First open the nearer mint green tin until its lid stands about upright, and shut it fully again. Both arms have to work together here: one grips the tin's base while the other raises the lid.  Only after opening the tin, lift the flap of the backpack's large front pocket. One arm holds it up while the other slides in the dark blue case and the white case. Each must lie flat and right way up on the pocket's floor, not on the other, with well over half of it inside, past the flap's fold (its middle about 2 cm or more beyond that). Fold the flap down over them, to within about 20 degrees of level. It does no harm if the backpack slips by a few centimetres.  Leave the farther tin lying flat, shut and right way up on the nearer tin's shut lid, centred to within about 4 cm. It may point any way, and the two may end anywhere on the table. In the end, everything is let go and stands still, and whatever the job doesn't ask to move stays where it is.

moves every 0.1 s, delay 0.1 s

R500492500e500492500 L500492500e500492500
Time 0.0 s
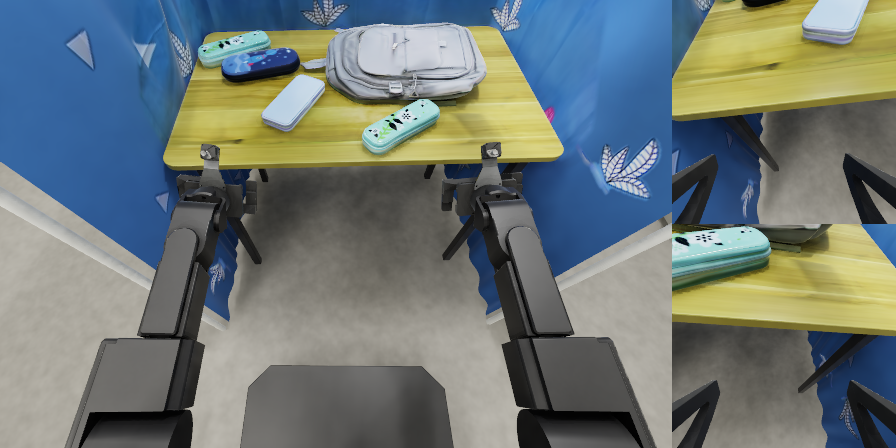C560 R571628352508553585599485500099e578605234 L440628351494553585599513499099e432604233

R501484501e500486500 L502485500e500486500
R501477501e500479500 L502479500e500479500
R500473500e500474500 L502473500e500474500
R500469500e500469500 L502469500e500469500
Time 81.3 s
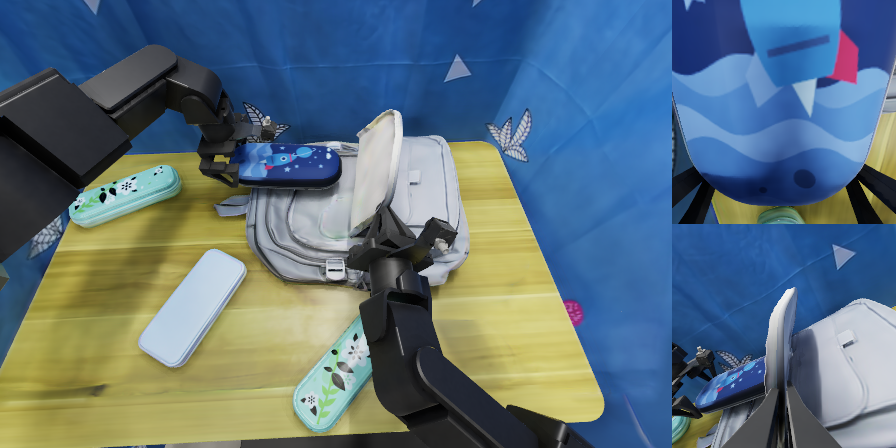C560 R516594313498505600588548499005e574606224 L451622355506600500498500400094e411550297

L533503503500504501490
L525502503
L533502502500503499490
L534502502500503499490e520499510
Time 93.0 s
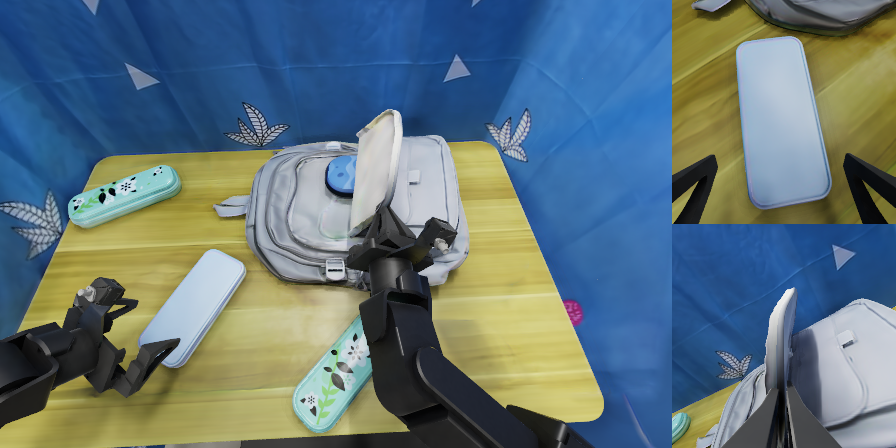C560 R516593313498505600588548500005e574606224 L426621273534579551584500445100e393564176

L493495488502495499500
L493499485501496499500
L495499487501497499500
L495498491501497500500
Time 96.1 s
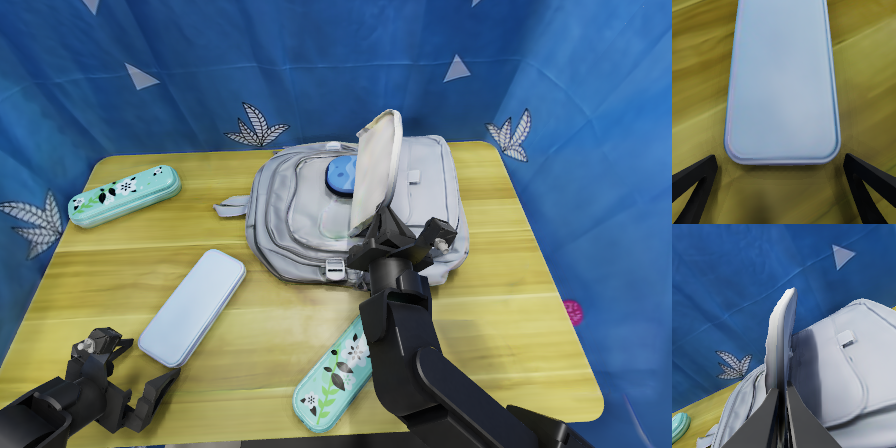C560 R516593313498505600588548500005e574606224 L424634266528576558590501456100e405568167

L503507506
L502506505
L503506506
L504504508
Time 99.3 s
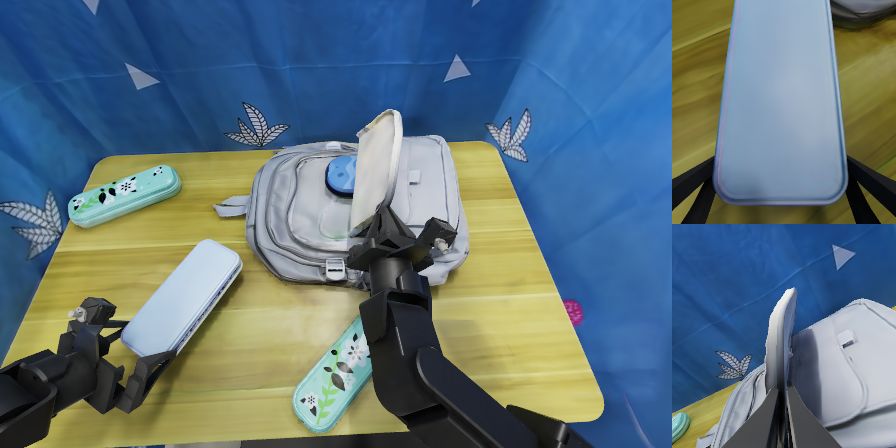C560 R516594313498505600588548500005e574606224 L427618275536577553584498446092e396566175

L503486531504514501490
L501497526501513501490
L507502528500517499490
L503500526501512500490
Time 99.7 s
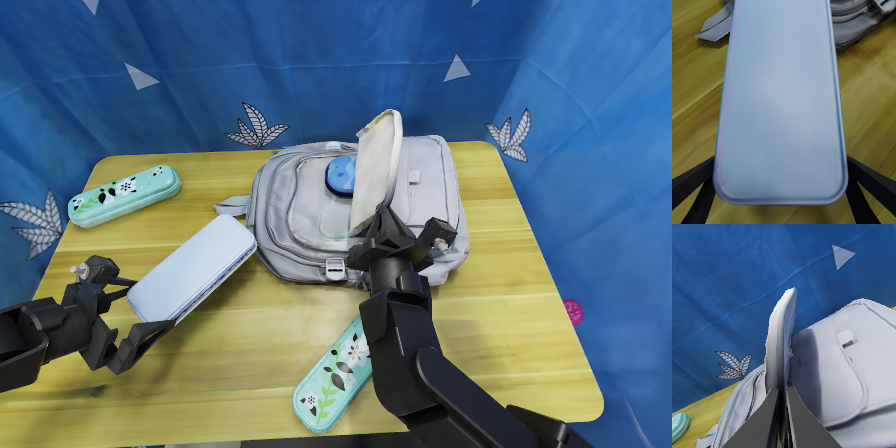C560 R516593313498505600588548500005e574606224 L430617284547575546572497430092e387566189

L496497529502511502490
L504501528500516500490
L505499541501520499490
L498497543502519501490
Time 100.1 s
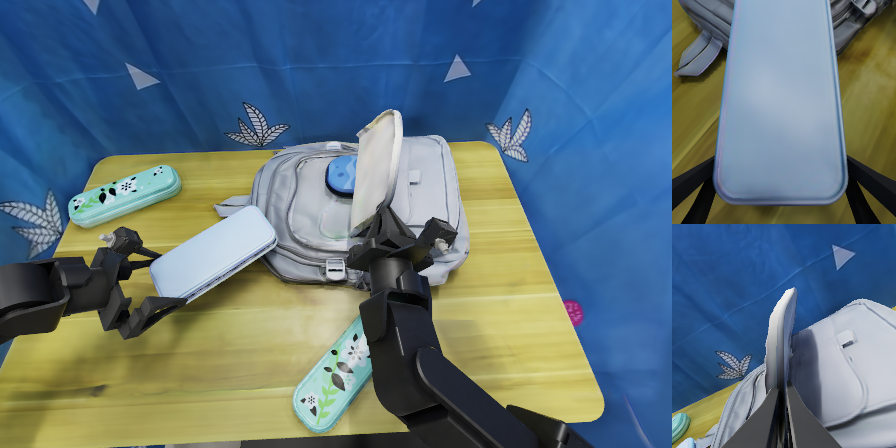C560 R516593313498505600588548499005e574606224 L432617296557575535554498416092e381567209

L498501541501518500490
L503503539500519499490
L500504538500516501490
L500502535501512500490
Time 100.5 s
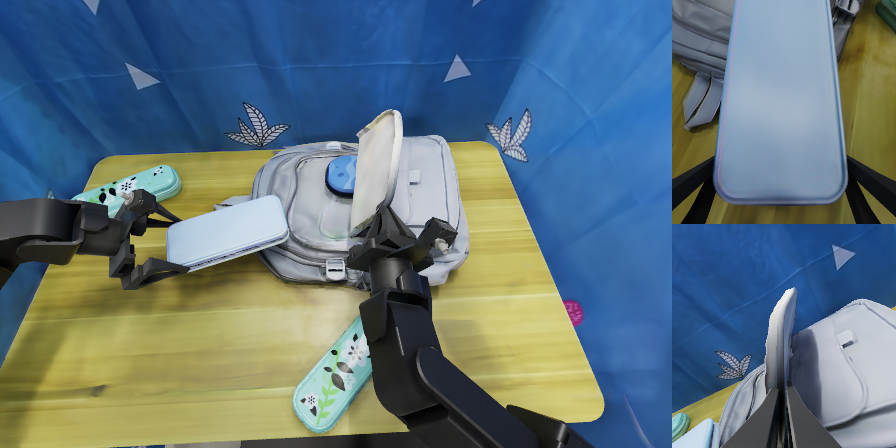C560 R516593313498505600588548499005e574606224 L431616311563575519529500404092e380568232

L505503526500511498490
L506503515500506498490e503497525
L503500515501504499490e500491521
L501501508500508502490
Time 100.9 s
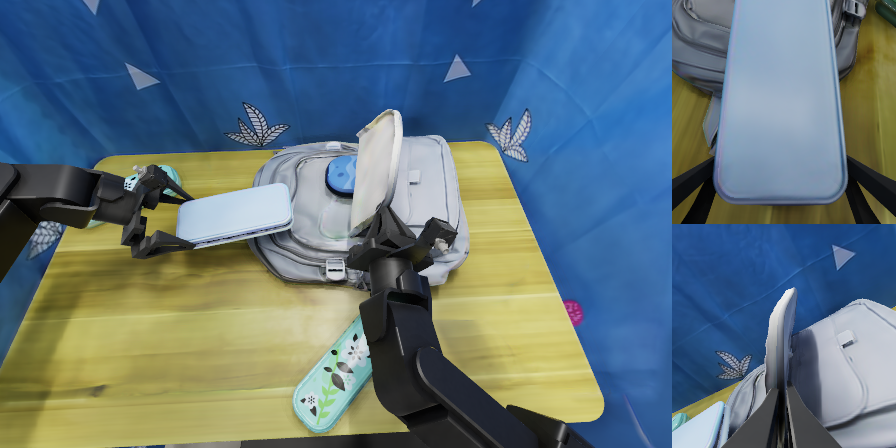C560 R516593313498505600588548500005e574606224 L435618317568573511517499401092e383568246

L499497515501505501490
L501496515502504500490
L506498511501504498490e500491518
L507497512501504498490e498487518
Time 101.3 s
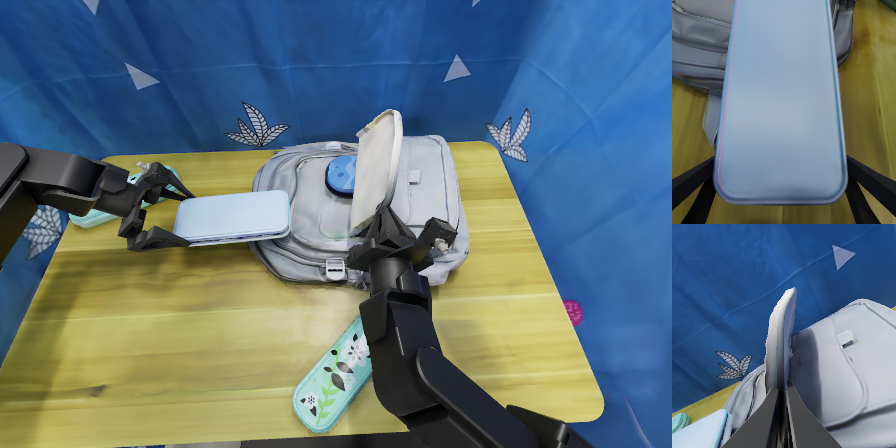C560 R516593313498505600588548500005e574606224 L434617322569572508512499401092e383566252

L501499508501506502490
L496498508501503501490
L500497507501502500490e497488511
L501496506e496488508
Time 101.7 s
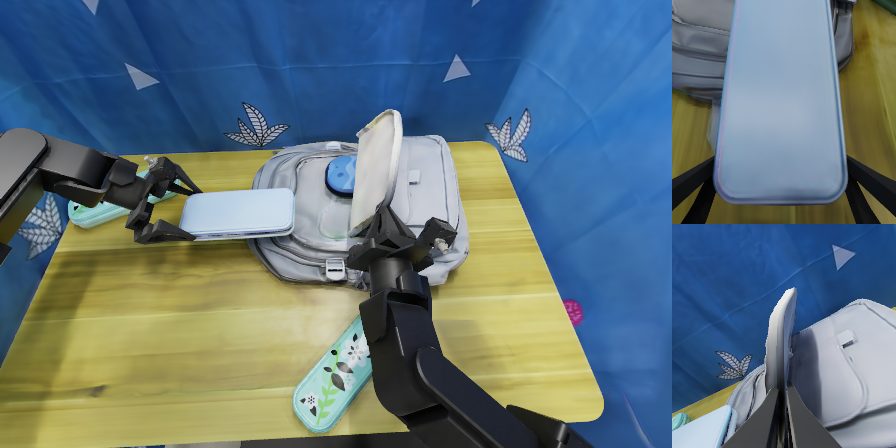C560 R516593313498505600588548500005e574606224 L434618325569573505507500400092e384563257

hold
L497498499
L498498499
L499498499
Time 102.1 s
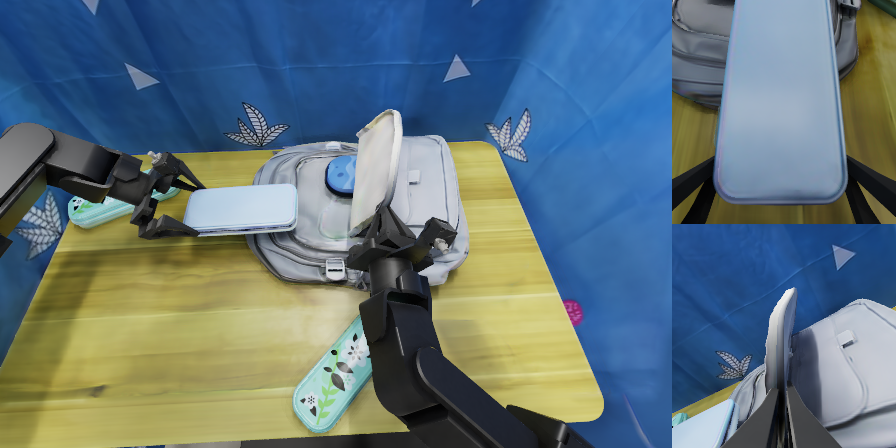C560 R516593313498505600588548500005e574606224 L435618325568573503506499400092e383561259

L499498499
hold
hold
hold
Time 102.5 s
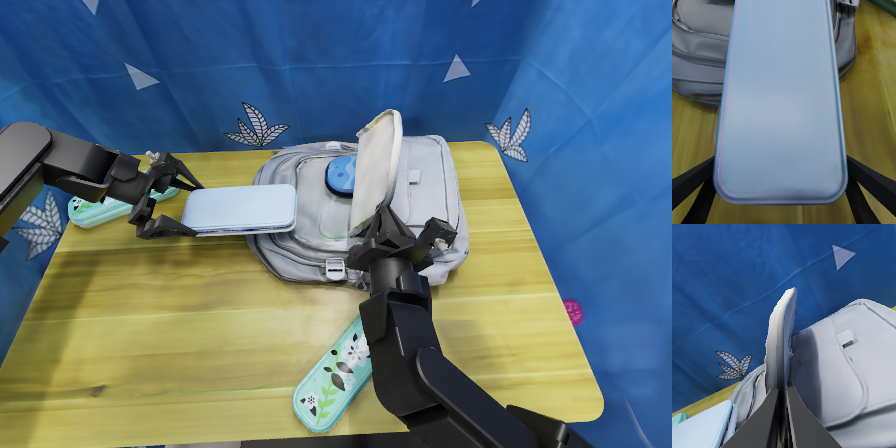C560 R516593313498505600588548500005e574606224 L435618325568574503505500400092e383561259

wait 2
L514503501500502502490
L529506502500503504490
L543507503500505502490
L535506502500505500490e508497519
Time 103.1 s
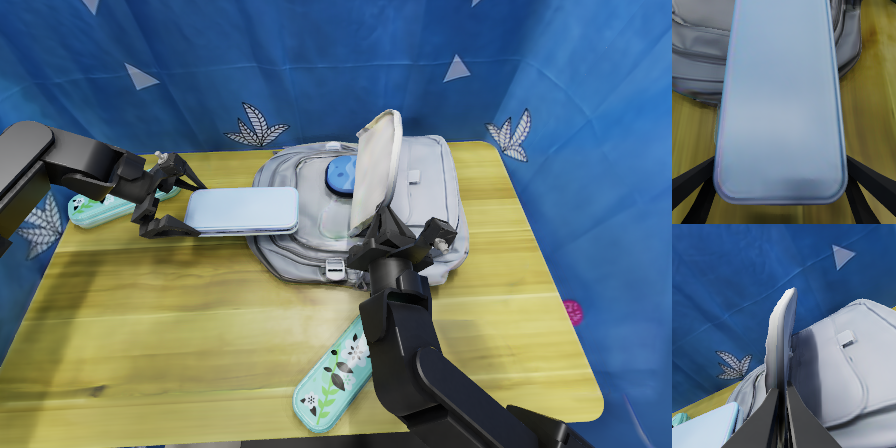C560 R516593313498505600588548500005e574606224 L439619325562578502504500400092e384561261

L537502504500505499490e508494521
L533503503500506504490
L532504505501505503490
L541502504501505500490
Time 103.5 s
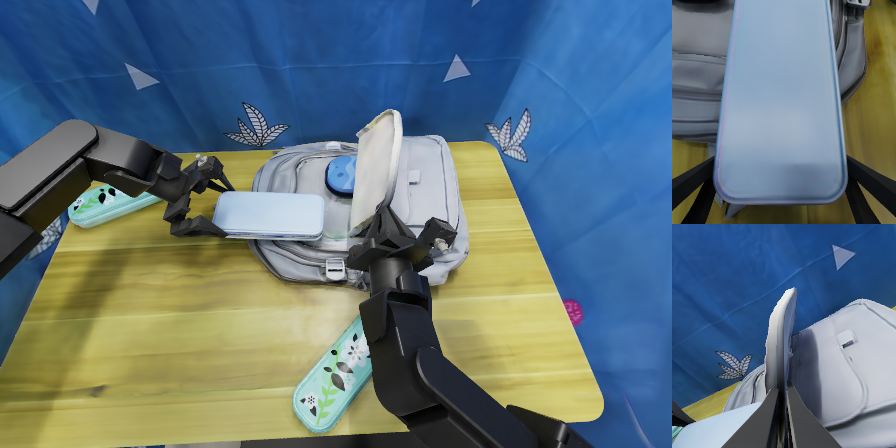C560 R516593313498505600588548500005e574606224 L449621326559581499499500400092e388561268

L549502503500506499490
L539500502500505499490e516502520
L538499504500504499490e515501519
L537500502501504501490
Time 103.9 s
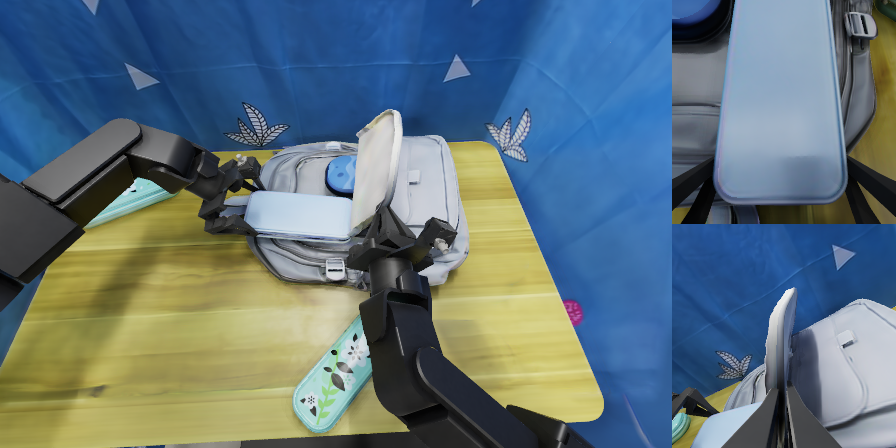C560 R516593313498505600588548500005e574606224 L464622327558581496494500400092e395564274

L532500502501503500490
L541499497500504498490
L541499499
L544500498
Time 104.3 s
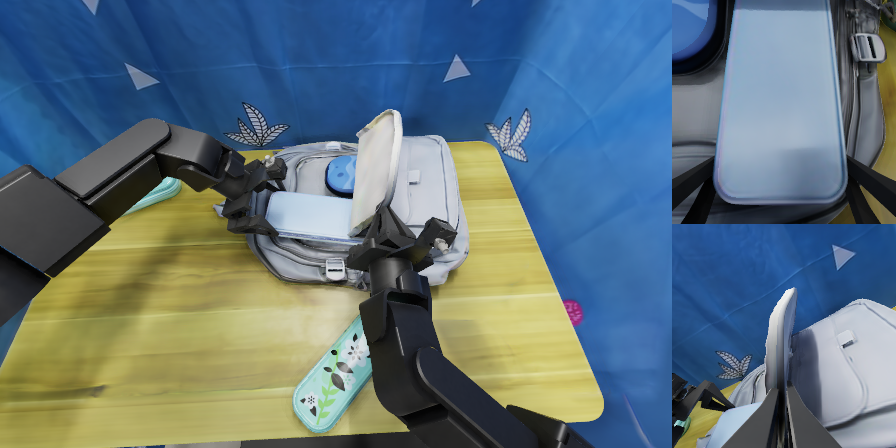C560 R516593313498505600588548500005e574606224 L474623327558582496493500400092e399566277

L544500495500503498490
L530500496500503498490
L524502496500502497490
L522504498
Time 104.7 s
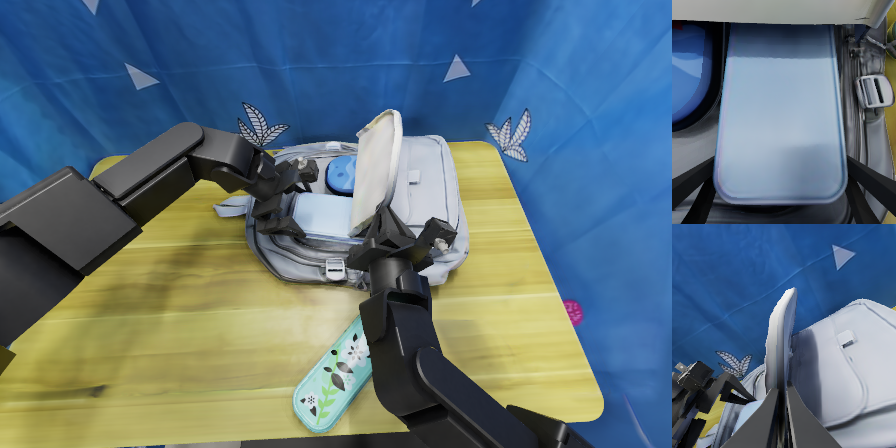C560 R516593313498505600588548500005e574606224 L485623327559580495491500400092e405569280

L523504497499501498490
L523505495499501497490
L518508496
L514508496499500499490
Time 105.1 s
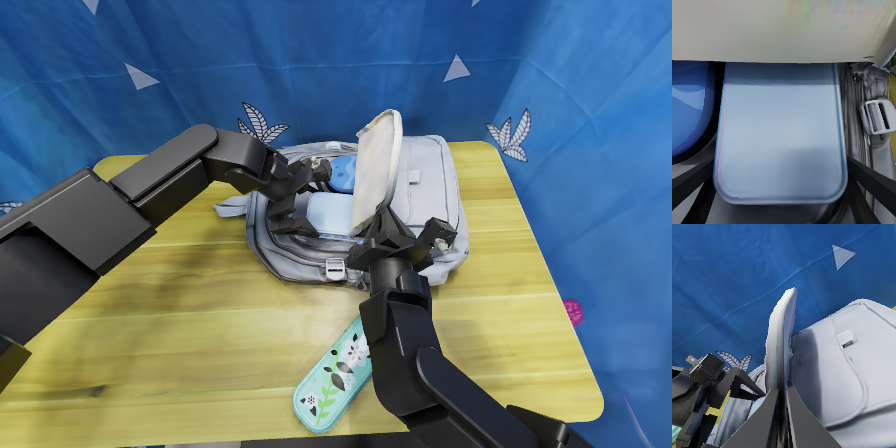C560 R516593313498505600588548500005e574606224 L491624326561579495490501400092e408570281

L514506497
L513507498499500498490
L511509498499500497490
L511510498
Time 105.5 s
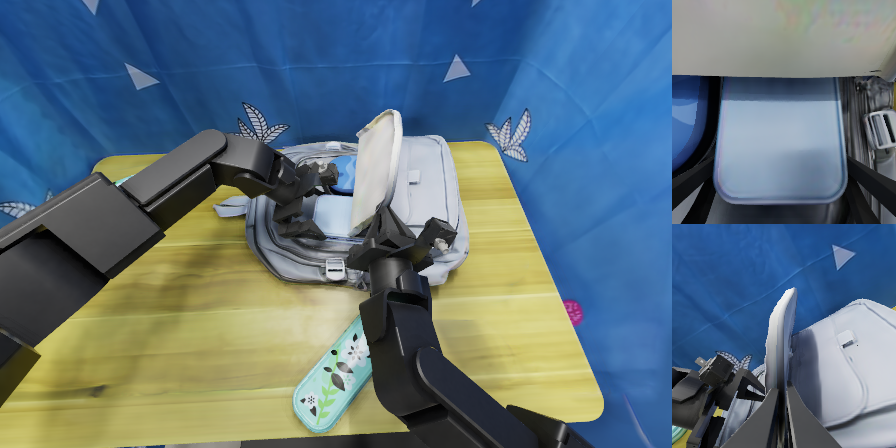C560 R516593313498505600588548500005e574606224 L494625326563577495490501400092e410572281

L509508498498500499490
L508505498
L506504499
L505503499
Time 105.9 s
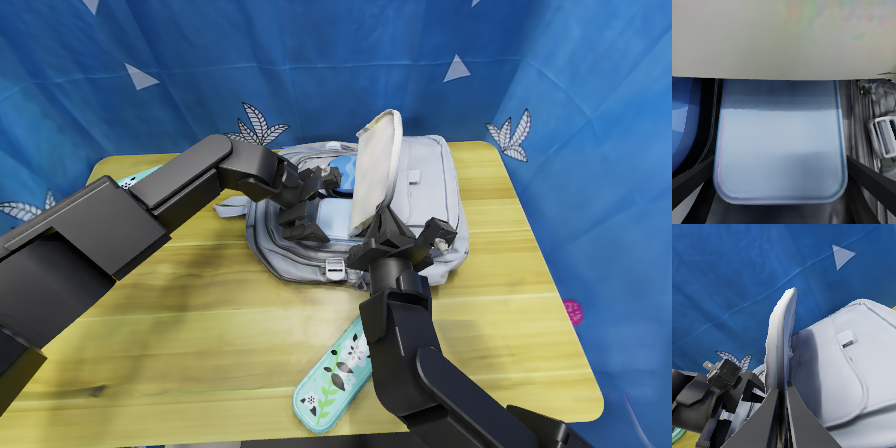C560 R516593313498505600588548500005e574606224 L495626325564577494491500400092e411573281

L506503499
L505502499
L503502499
L500502500
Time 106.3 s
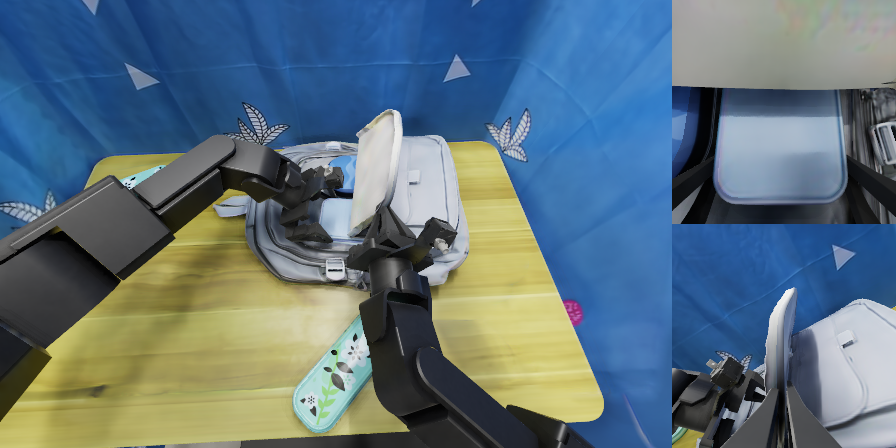C560 R516593313498505600588548500005e574606224 L497626325564576494490500400092e412573281

L500502499
L500502500
L500502499
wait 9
L500501500500500500514
L500501500500500500509
L500501500500500500508
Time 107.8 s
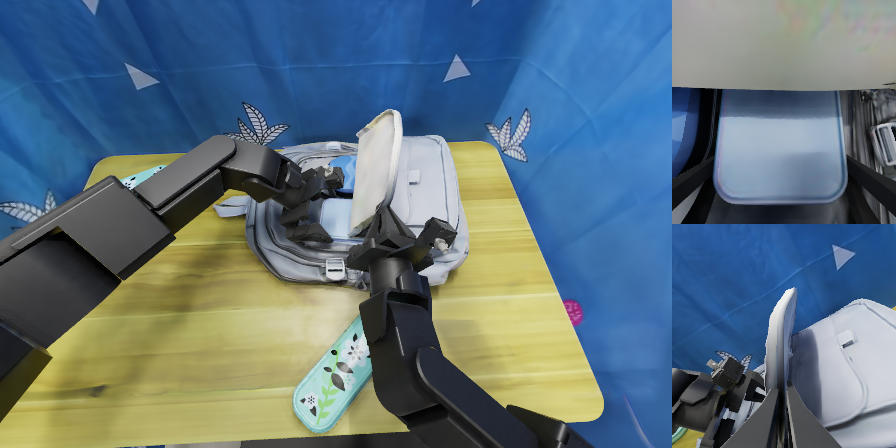C560 R516593313498505600588548500005e574606224 L497627325564576494490500400096e412573281

hold
L499498503
L499498503
L499498502
L486493503
L473488505
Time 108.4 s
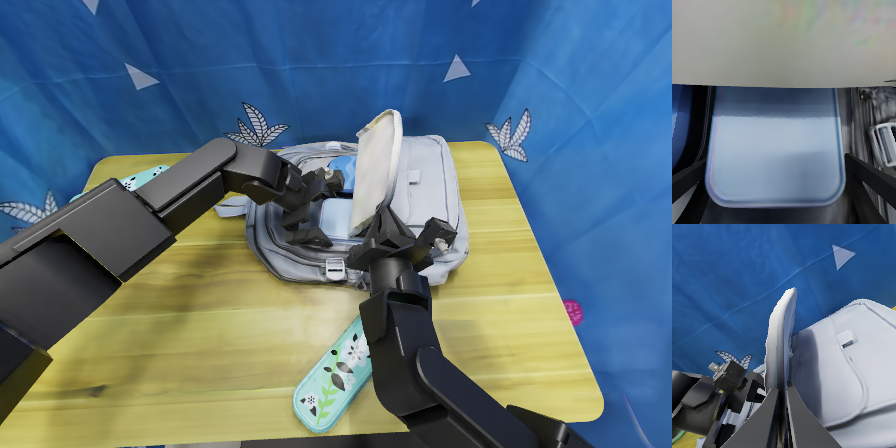C560 R516593313498505600588548500005e574606224 L497627324564576493490499401099e410573280

L464483506
L457481508
L463479508
L467480507
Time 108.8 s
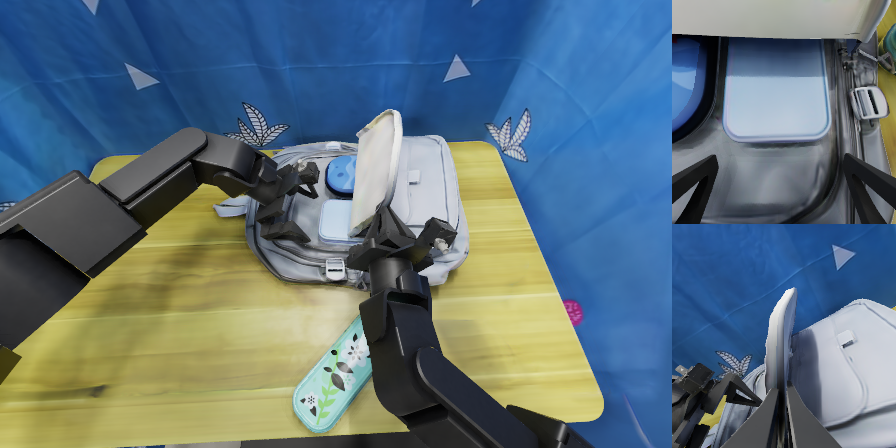C560 R516593313498505600588548500005e574606224 L483622326564576492490498401099e403568279

L466481507501499500500
L461481508501498501500
L473487507501498502500
L473492508501496503500
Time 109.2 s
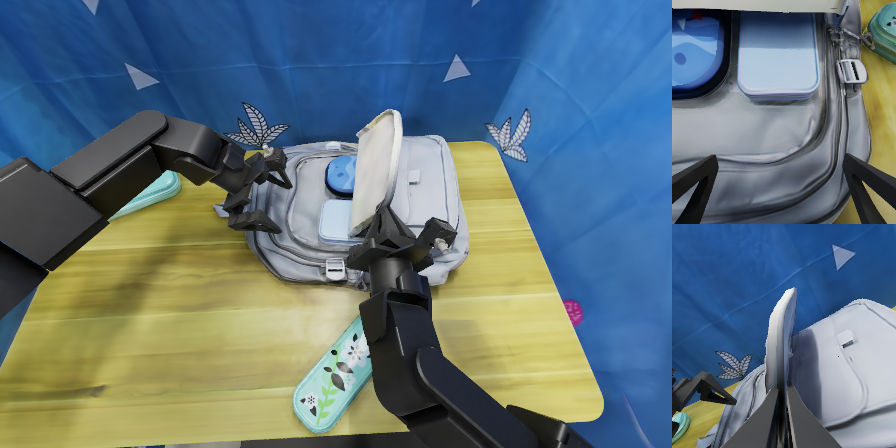C560 R516593313498505600588548500005e574606224 L471616328563578493491499400099e396562277

L469496507500495504500
L461497508499493506500
L467497508500494505500
R496501501500500494500 L469498508499495505500
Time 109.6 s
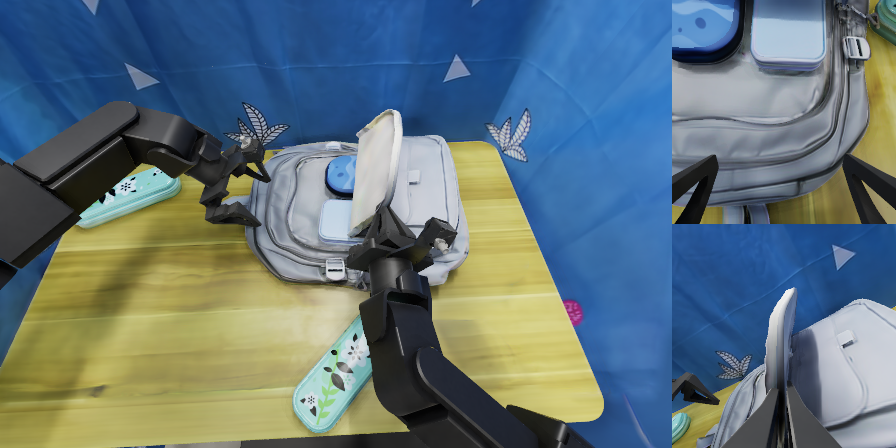C560 R516593313498505600588548500005e574606225 L460615330558581497497498400099e392558275

R492501501499501489500 L468500507499494506500
R487501502499500487500 L461499509499493507500
R490501503500499492500 L469500505499495505500
R490500503500499492500 L468500506499494505500
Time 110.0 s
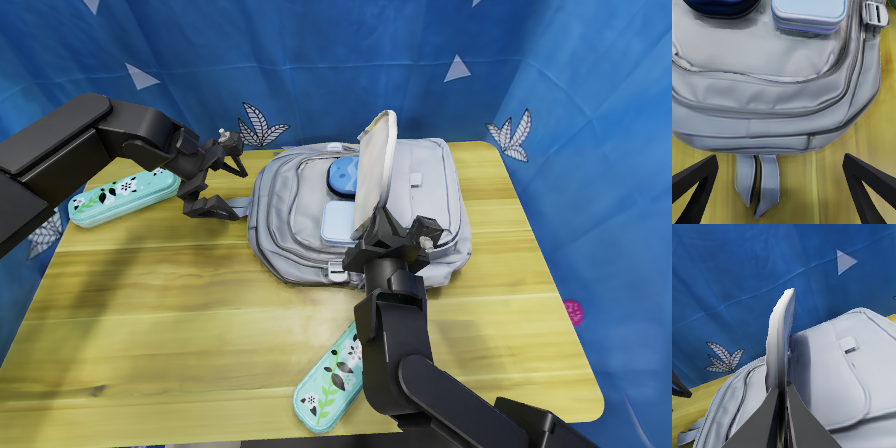C560 R514594313500507600594535498005e573606230 L450615333552585500504497400099e389554274

R489500503499500489500 L467501506498494506500
R486500503500500488500 L459500507498493507500
R489500503500500493500 L467499506499494505500
R489501503500499492500 L469500505499494505500
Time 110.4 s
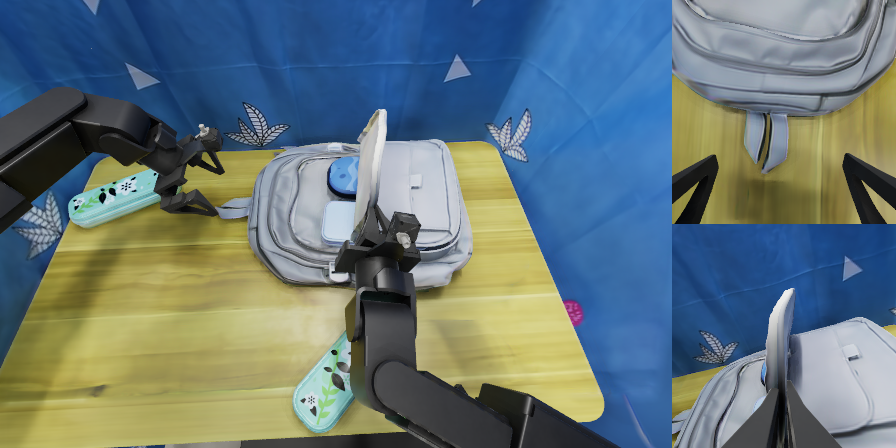C560 R511594313501508600598522497005e571606235 L438615335546589502511496401099e386551273

R488499503499499489500 L467501505499494506500
R486500503499499487500 L459500508498492507500
R489500503500500493500 L467499505499494505500e493486499
R490501503500500492500 L468500505499494505500
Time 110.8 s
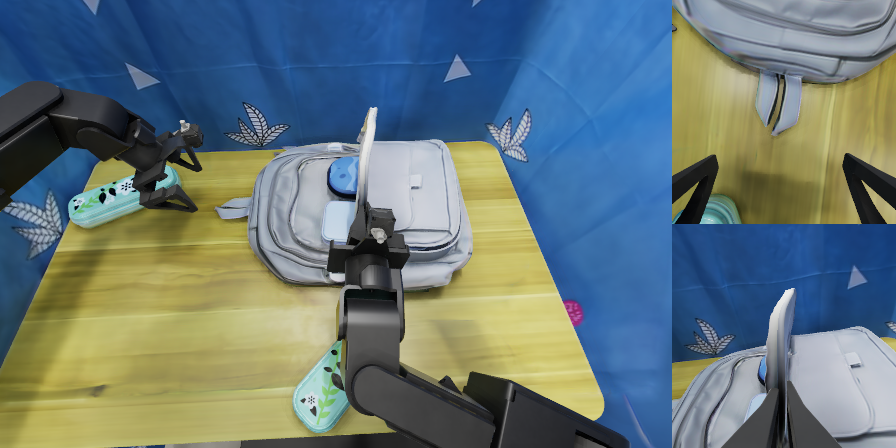C560 R508593314502510600600507497005e569606239 L428616338540592503519495402099e385548273

R488501503499500489500 L464501505498495507500
R486501504499500488500 L457500508499493509500
R490501504500500493500 L468499505499493506500
R490502503499500493500 L469500503499494505500
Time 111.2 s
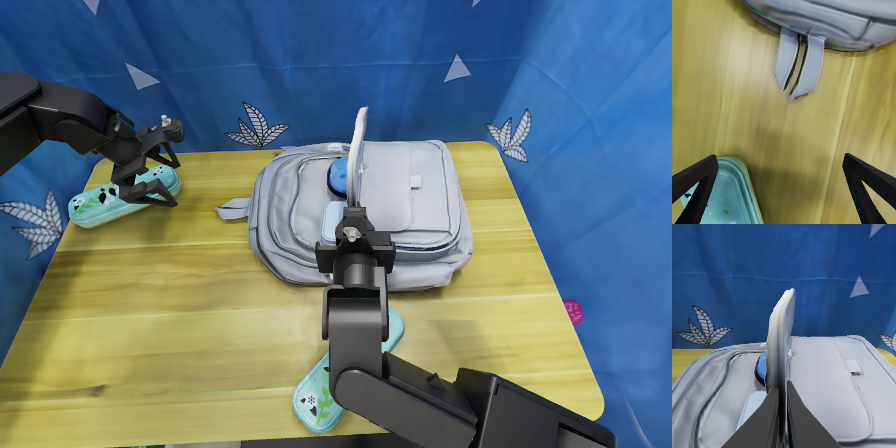C560 R505594314504511599600491497005e566606240 L416616340531595504526496403099e384544274

R489501503499500489500e489503496 L465501505499494506500
R488501503499500488500 L456500508499492508500
R493503503498501493500 L471499505499494505500
R494506502498501493500 L471500504499494505500
